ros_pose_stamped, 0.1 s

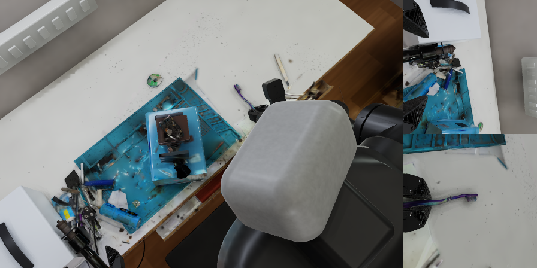R 302 -283 19, 58 -18 -80, -30 -95 0, 10. L 273 337 207, 80 -21 -57, -26 -97 -1, 92. Camera 112 126 1013, 23 -21 -95, -67 -74 0
right_pose: {position: {x: 0.3021, y: -0.2833, z: 0.0189}, orientation: {x: 0.937, y: -0.143, z: 0.316, w: 0.047}}
right_gripper: {position: 0.0097}
left_pose: {position: {x: 0.2729, y: 0.3375, z: 0.2072}, orientation: {x: 0.877, y: -0.116, z: 0.463, w: 0.056}}
left_gripper: {position: 0.0924}

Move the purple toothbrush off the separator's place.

right_pose: {position: {x: 0.3035, y: -0.2844, z: 0.0487}, orientation: {x: 0.935, y: -0.145, z: 0.319, w: 0.048}}
right_gripper: {position: 0.0000}
